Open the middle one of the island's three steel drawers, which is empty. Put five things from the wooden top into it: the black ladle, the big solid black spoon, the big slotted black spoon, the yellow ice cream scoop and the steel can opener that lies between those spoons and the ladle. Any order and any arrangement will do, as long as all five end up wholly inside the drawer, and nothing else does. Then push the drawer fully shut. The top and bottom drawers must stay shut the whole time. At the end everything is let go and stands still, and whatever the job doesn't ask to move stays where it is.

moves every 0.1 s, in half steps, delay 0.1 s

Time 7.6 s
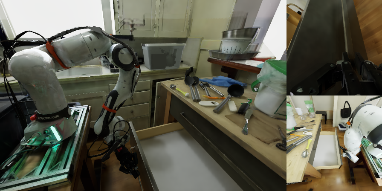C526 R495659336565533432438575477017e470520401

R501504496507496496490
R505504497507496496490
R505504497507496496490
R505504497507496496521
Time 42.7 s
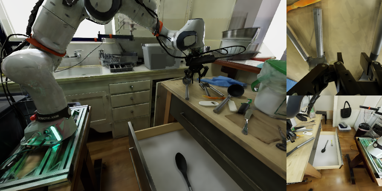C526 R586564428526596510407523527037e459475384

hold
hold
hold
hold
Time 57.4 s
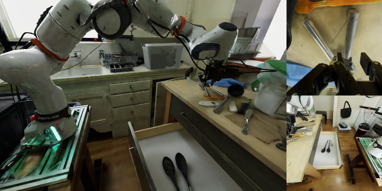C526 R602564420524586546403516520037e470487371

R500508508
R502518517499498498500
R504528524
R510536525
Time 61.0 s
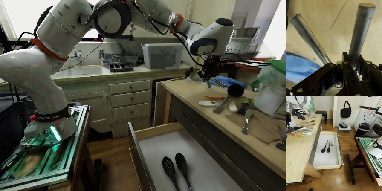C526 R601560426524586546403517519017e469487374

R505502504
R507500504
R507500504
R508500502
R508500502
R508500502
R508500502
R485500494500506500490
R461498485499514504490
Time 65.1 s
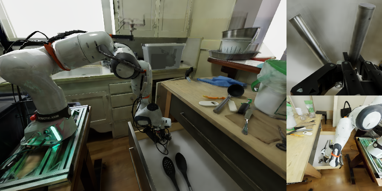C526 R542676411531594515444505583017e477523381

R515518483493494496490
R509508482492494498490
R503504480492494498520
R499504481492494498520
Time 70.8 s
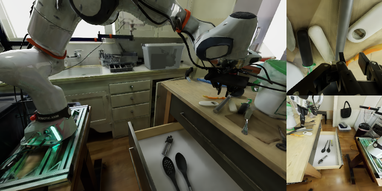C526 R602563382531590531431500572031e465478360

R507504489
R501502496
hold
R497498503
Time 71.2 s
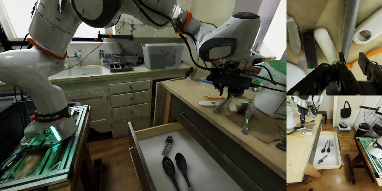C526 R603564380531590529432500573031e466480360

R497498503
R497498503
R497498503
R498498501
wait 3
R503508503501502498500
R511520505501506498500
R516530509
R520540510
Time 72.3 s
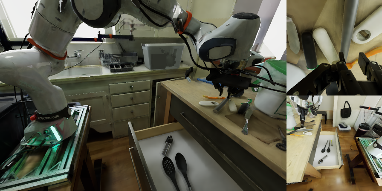C526 R603564380531590529433499574031e466481360

R526544511
R530544510
R532542511499504496500
R534540511499504496500
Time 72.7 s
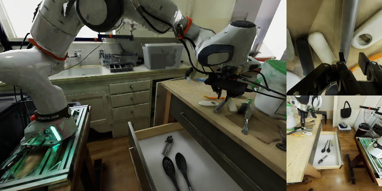C526 R604570382530591530433498574031e468483361

R535540510500502494500
R535540510498502493500
R529534508498502493500
R526524505498502493500
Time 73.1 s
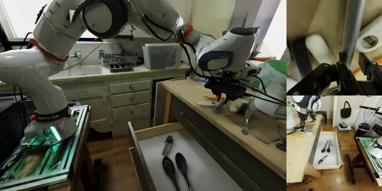C526 R606575384530591530434498575031e470487361

R522512502500502494500
R519504499
R518504497499502496470
R513504497499502496470
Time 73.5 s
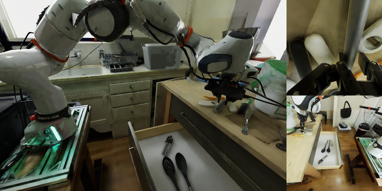C526 R607576384531590529434499575029e471489362

R509504498499502498474
R504504499498500499482
R502484501498500499482
R500466500500500500482
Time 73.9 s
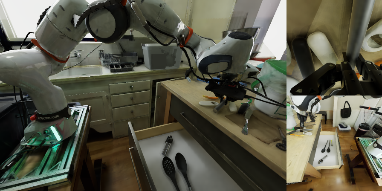C526 R609576384533590529434500575019e472490362

R492438498
R483412493
R469406492
R457408490
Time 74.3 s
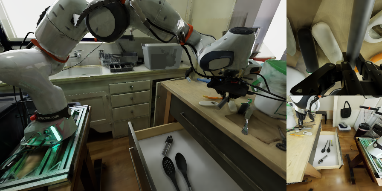C526 R611571384535589529435501576019e471489362

R457434490500498506490
R457462492500498508490
R460482493500498508490
R464492494500498506490
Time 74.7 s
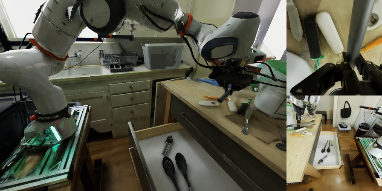C526 R610562384535589528435502576019e469484362

R466492495500498506490
R468488495
R472486496
R478490498
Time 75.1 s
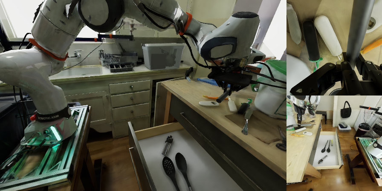C526 R608562383534590528435501576019e468483362

R485496500
R493502502
R499506504
R503504503
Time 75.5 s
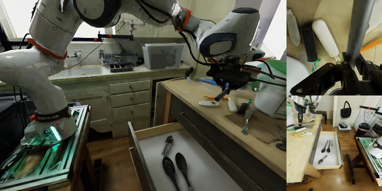C526 R605560383532590528434500575019e466480361

R506502502
R508500500
R508500500
R508500500
R508500500
R508500500
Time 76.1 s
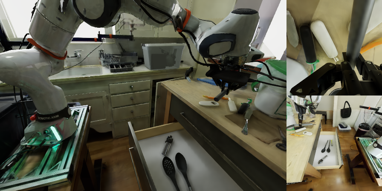C526 R604561383532590529434499575019e466480361

R508500500
R487498494501490498490
R464498488501480498490
R421498476500462500490
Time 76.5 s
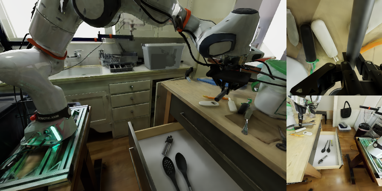C526 R604561383532590529432500573019e465479360

R379496465501448502490
R341490458503436505490
R317484456503428505490
R305480457503424505490
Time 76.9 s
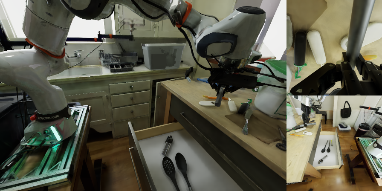C526 R592561377524590536415501553019e461474355

R300482459503422505490
R299484461501422504490
R302486464501424502490
R305494463503424503490
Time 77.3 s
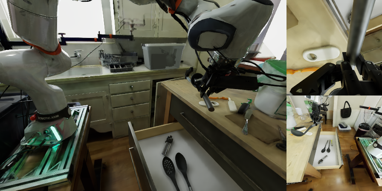C526 R567560369505591542401499514019e450463349

R305500463503424503490
R315536464501428502490
R325570464499432502490
R363618477498450501490
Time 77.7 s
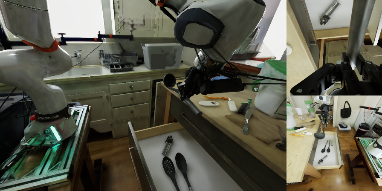C526 R543562362488590542403499475019e441457349

R397652490499466502490
R436674499498484499490
R462686504498492499490
R478692506
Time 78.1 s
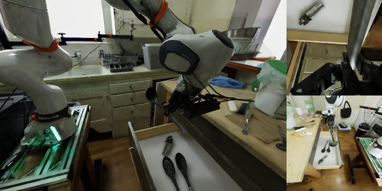C526 R529583361480590540409499458019e442458347

R487694509
R492694508
R493694504
R493694502
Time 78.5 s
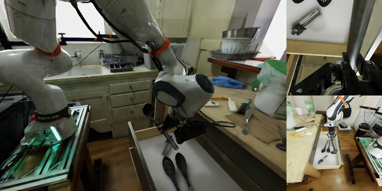C526 R526611363480590540410499457019e453469342

R496694499
R499696498
R501698496
R502700494
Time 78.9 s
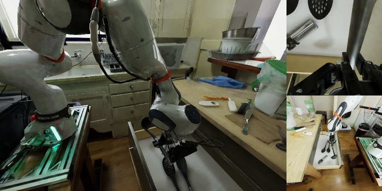C526 R524638364480590540410499457019e465486338

R502702494
R502684492
R504666493
R505634491
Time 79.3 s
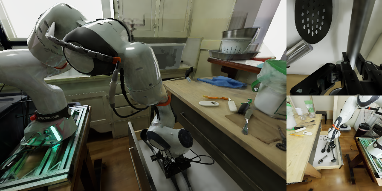C526 R523665365480589540409499457019e473507336

R507608489
R507568489
R505540489
R503520490
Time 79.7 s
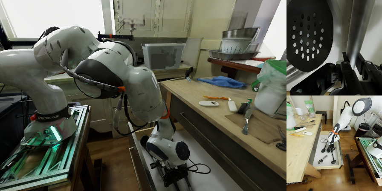C526 R523679365480589541409499458019e475521336

R499510489496498501490
R494508490495498503518
R491508493495498503518
R491506495497498503518
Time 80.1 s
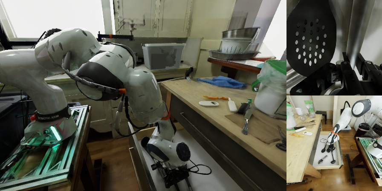C526 R524681364481590540409500458023e475522337

R492504498497500503509
R494502498
hold
hold
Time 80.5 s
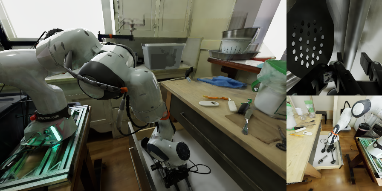C526 R524681364480590538410498456037e476522338

hold
hold
hold
R499474502
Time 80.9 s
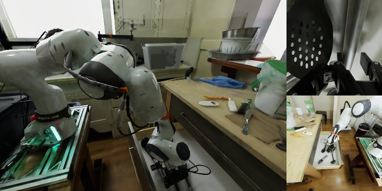C526 R523681363480590538410498457037e476522338

R499448502
R498400499502516507500
R494358500502534515500
R485328500503558526500
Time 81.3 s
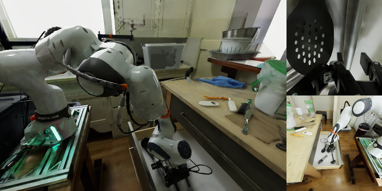C526 R525677363479590538408496461037e475518338

R477316500505574535500
R471316500506584539500
R466320501505590541500
R464328503503592540500
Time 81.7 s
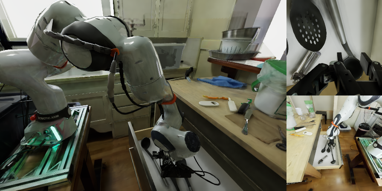C526 R525654362479586546402479495037e471501336

R460332501503592540500
R436350493503592540500
R414368482503594542500
R375406465501588540500
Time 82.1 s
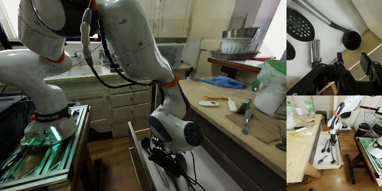C526 R522633361485582556417459537037e463484336

R345436453500584537500
R326462448499578533500
R322478445498574531500
R353520453496562524500
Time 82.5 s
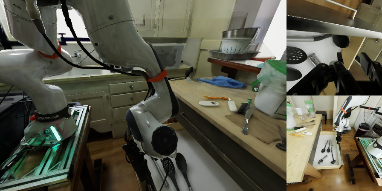C526 R503626354492578562448444565037e453472334

R385556464495552519500
R438592483495534511500
R480618497496518505500
R517614507496508499500
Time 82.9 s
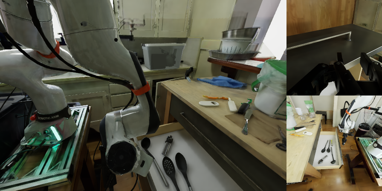C526 R486633349498578562472440575037e450472329

R542604512497504497500
R543572510497504495500
R532542503498504493500
R521520498496504493500
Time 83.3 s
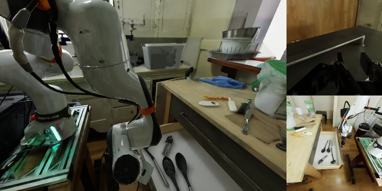C526 R488646351497578563474439575037e457483325

R514508494495504495500
R510502494495502495500
R507502496495502495500
R503502497497502495500
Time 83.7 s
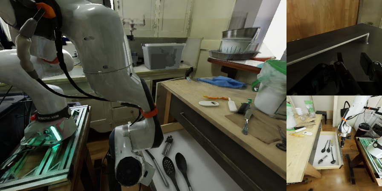C526 R490647351499578562474440575037e458485324

hold
R496500501
R494500500
R496498501
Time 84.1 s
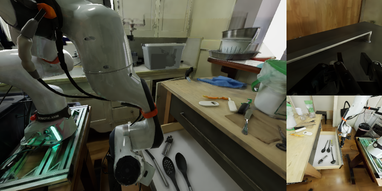C526 R491648350500579561473441576037e458485324

R496498501
hold
hold
hold
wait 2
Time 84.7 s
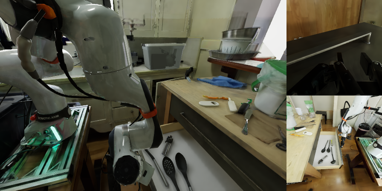C526 R490648351500579561473441576037e458485324

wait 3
R510498503
R519498507
R528498510
R535500510
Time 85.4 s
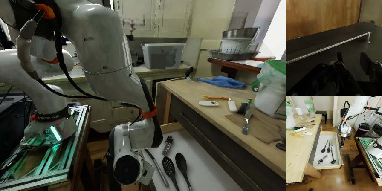C526 R491648351501579562473441576037e458485324

R543502510500502500500
R548504513501506498500
R567506521504510495500
R590506529507514491500
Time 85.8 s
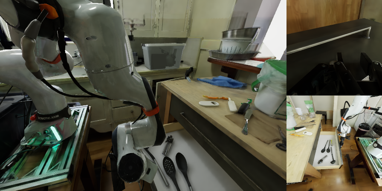C526 R495647352502579562472441576037e458485325

R622506538511518484500
R647506547512520478500
R664508551516524473500
R674510554516526471500
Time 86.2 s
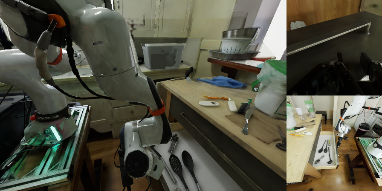C526 R508646358512576564474441576037e459488324

R676512553519526470500
R675516550519526470500
R674520548519526470500
R672522547519528470500
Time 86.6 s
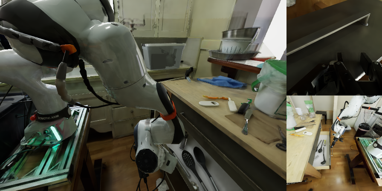C526 R531644366531568567474439574037e462497321

R666524546516526473500
R662524545515524475500e536612512
R643526537511518482500e540596530
R628528533505512489500
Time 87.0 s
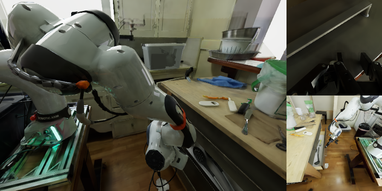C526 R553644373547557567474436572037e465508319

R602528530502506494500
R583526529
R566526524
R557526518
